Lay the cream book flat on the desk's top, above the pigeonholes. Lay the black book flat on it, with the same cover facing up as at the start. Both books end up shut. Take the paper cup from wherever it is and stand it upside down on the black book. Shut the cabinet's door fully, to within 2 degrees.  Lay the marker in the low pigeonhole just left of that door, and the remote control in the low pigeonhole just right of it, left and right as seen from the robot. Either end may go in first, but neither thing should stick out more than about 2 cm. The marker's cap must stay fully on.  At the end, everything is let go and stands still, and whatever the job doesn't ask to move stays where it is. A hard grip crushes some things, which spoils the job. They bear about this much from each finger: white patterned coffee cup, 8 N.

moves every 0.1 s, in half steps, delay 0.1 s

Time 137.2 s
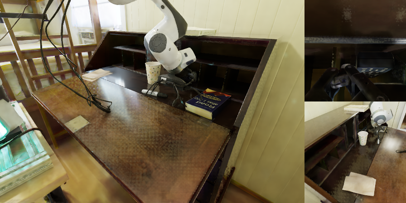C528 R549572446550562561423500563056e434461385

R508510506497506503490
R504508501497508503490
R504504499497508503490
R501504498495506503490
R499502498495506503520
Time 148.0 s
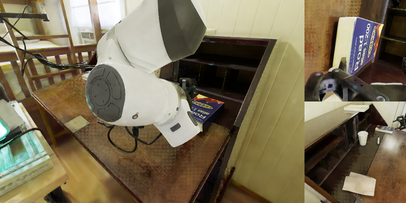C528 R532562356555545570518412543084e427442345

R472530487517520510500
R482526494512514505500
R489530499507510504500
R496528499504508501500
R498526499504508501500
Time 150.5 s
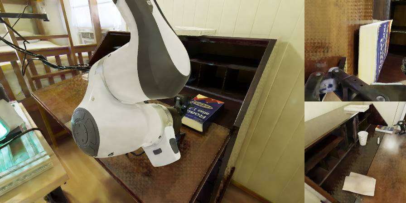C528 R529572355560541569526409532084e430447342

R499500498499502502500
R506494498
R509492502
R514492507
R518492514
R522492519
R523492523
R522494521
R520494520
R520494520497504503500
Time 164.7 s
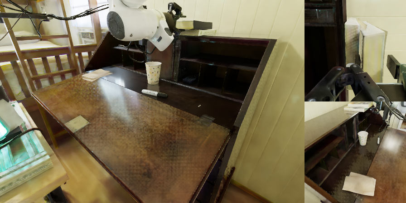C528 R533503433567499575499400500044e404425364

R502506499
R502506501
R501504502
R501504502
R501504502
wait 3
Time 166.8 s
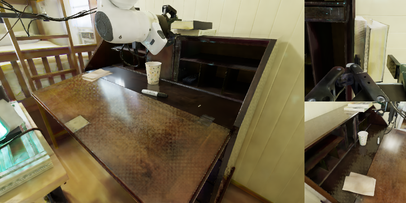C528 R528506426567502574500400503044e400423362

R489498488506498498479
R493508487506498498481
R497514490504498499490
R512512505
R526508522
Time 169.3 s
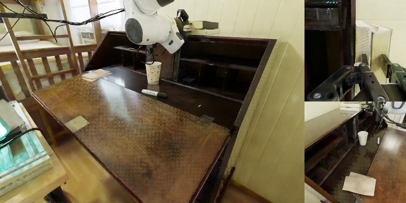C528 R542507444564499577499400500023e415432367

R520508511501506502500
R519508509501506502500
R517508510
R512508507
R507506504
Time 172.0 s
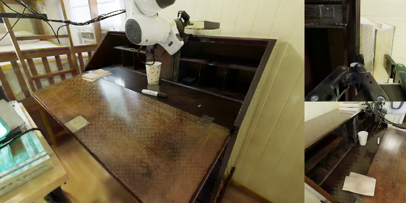C528 R543509442567501575501400501037e415432367

R438514462513498519540
R435526480521498532535
R429538490526498543527
R428544494529498546519
R428548494530500550511
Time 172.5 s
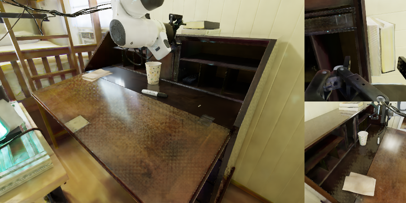C528 R532516436567507574519402493081e409427365

R430548494528500553500
R431548491528500553500
R433548491526500553500
R431548491526500553500
R431550491527498555500
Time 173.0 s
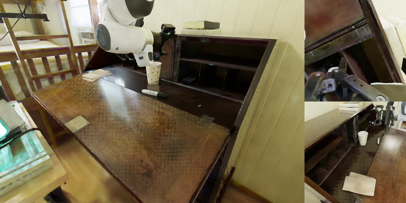C528 R520526434565516574547415477084e405426364

R430550492527498555500
R432550493525498555500
R432550493525498555500
R433548495525498555500
R432548493527500555500
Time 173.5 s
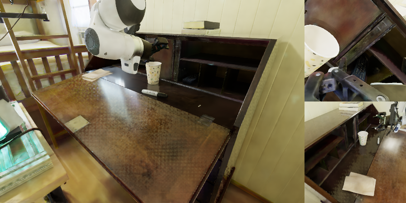C528 R508536432559524577571439465084e404425364

R432548493527500555500
R433548495526500553500
R433546497528498553500
R434548499529498554500
R434550501531498554500
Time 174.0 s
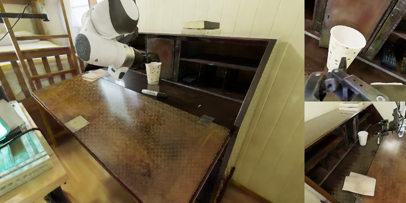C528 R498545430553532579584466458084e404425363

R447564512529498548500
R460572521527498540500
R472576528523498533500
R486558524519496524500
R501550527514496515500
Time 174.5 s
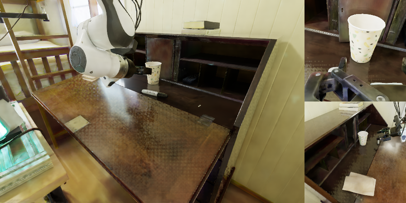C528 R488557430546535582588493454084e409428363

R512540528513496509500
R516536529512496507500
R516534529510496506500
R515532527509496504500
R513530526509496502500
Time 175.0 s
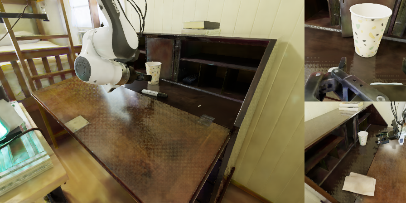C528 R489563432544535583589497454084e415432363

R511528526509496502500
R511528526506496500500e536530511
R511526526506498500500e534530512
R509522525506498500500
R509518520506498500500
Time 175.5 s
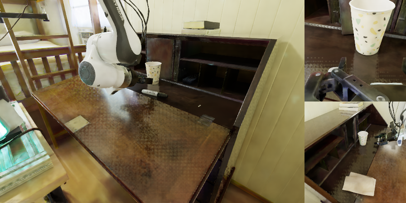C528 R489566434543535583589498455084e419434364

R510514516506498500500
R509512512506500498500
R509510512506500498500
R507510513506500500500
R507510511
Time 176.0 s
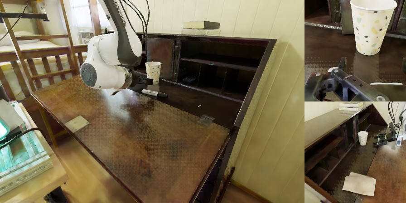C528 R490567435543534584589498455084e420436364

R506508509
R503504505
hold
hold
R499496498
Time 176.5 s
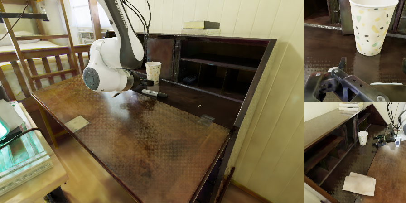C528 R491569437543532584589499455084e422437365

R499496498
R499496498
R498496499
R498496499
R498496499
R498496499
R498496499
R498496499
R498496499
R498496499
R498496499
R498498499
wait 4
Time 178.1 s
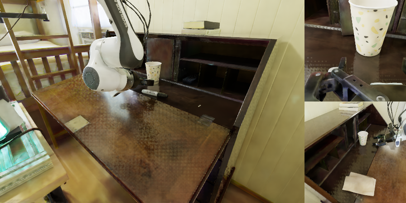C528 R491568436543532584589499455084e422437365

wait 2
R511508518
R522516536
R530520552
R535528563
R538536566
R538540566
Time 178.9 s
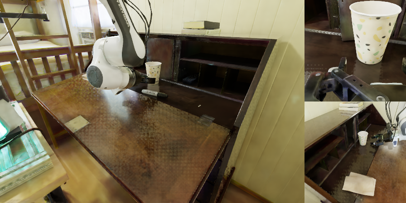C528 R493567443543531585589499455084e423439367

R539540560
R537538554
R531534539
R528532534
R525530531
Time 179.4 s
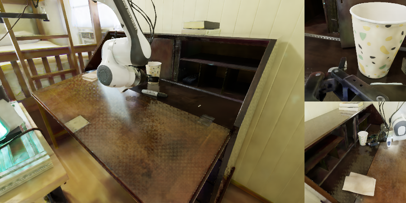C528 R497569451543531585589499455084e426442370

R524528529
R519526526
R519526524
R519526524
R519526526
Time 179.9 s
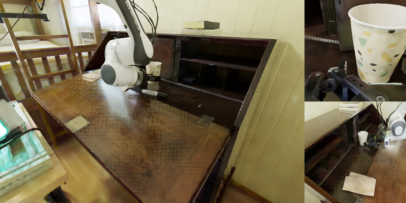C528 R499569454543531585589498455084e427444372

R519526526
R516526523
R515528517
R514528513
R511526510
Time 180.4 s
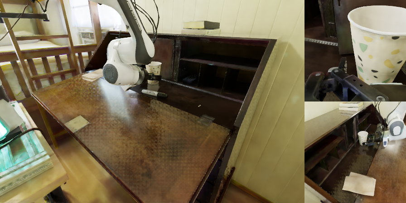C528 R500569457543531585589498455084e428445373

R511526510
R511524510
R511522510
R508516506
R505510503
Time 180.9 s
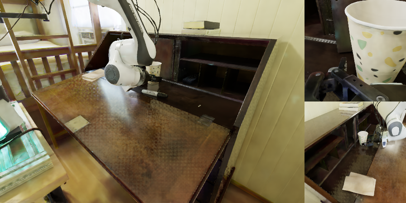C528 R502572458543532584589499455084e429446373

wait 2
R498494499
R498494499
R498494499
R498494499
R498494499
R498494499
R497494497
R497494497
R497496497
R497496497
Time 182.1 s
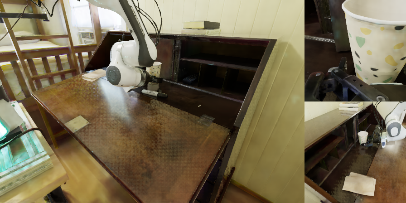C528 R502573458543533584589499455084e430447373

R497498497
R495498497
R495500497
hold
hold
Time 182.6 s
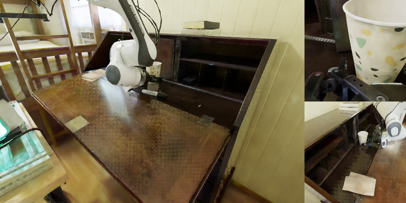C528 R502572458543533584589499455084e429447373

hold
R502498499501500498491
R502500499501500498491
R502500499501500498493
hold
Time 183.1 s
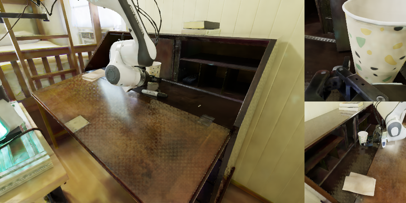C528 R502572458543533584589499455075e429447373

hold
hold
hold
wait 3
R500492500505498497500
R501484502511498493500
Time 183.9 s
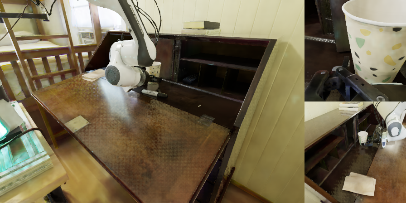C528 R502572458543532584589499455076e429447373

R500474500514500492500
R499468498514500492500
R498450499511500495500
R498430501506498498500
R495438503
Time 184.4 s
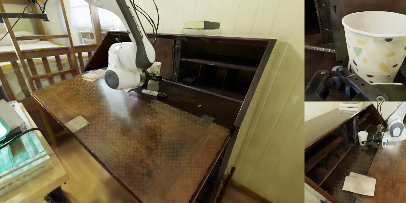C528 R503567457545523586589499454076e429446371

R493452504
R488472503
R488490501500498506500
R490498501500498506500
R492500502500498506500
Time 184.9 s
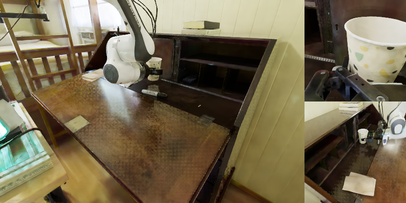C528 R502560457545521587589497455076e426442370

R495498503500500506500
R497498503
hold
hold
hold
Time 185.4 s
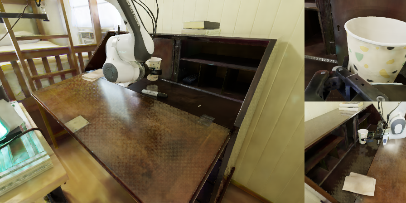C528 R502560458545522587589499454076e426442370

hold
hold
hold
R498482494492498486500
R497462488486496471500
R495444483480496456500
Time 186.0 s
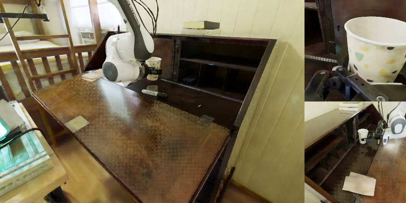C528 R502559458545522587589497455076e425441370

R494432479476498448500
R495428474476500446500
R497428474475502445500
R495428474475502445500
R496430476475502445500
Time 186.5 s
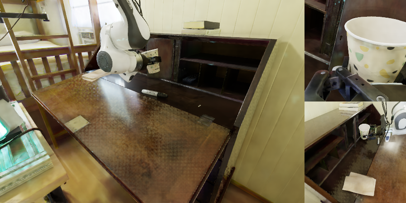C528 R501547454548520585584462461076e416433369

R496430478475500445500
R497428480477500444500
R501424481477502444500
R506422482479502444500
R510420485478502442500
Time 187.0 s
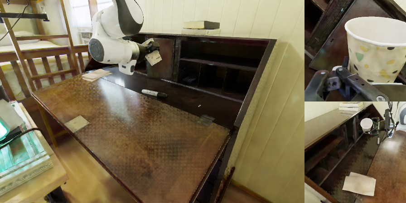C528 R501536450552518584570435470076e407427368

R515418486480500441500
R519416487480500441500
R522414488481500443500
R522414490483500442500
R522414490482500441500
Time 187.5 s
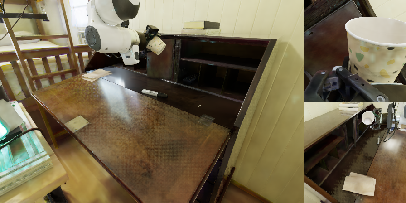C528 R504521447556512582543411483076e398423366

R520414491482500441500
R520416491480500441500
R520414491480498441500
R523414492480498441500
R523414492480496441500
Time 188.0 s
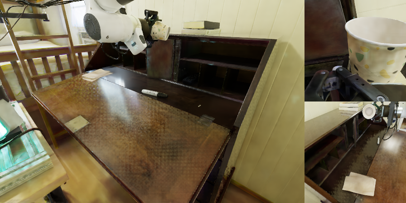C528 R508507444558504581512401497076e392420364

R525414493480496441500
R530416494480496441500
R534418495480496439500
R539424498480496439500
R546430500480496439500
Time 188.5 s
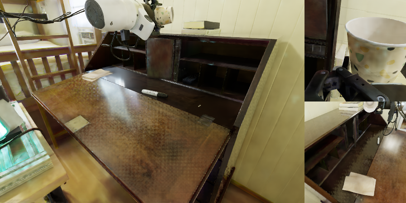C528 R511495442557498582483402509076e388419363

R553440505480496439500
R560448509482496439500
R570462515482496441500
R579474518482498441500
R587482523482498441500
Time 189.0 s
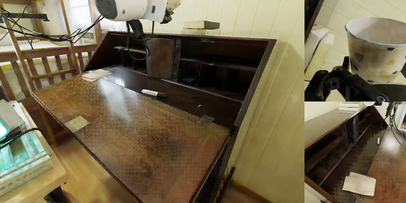C528 R518484442553491584452415521076e390419363

R589484524482498439500
R590484526482496439500
R590484526482496439500
R590484526482496439500
R590484526482498439500
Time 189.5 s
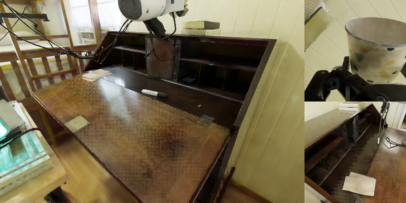C528 R530479444549486586428438530076e401424364

R590484526481498437500
R588486529481496437500
R589494541481496437500
R592504552479496437500
R585518564483496444500
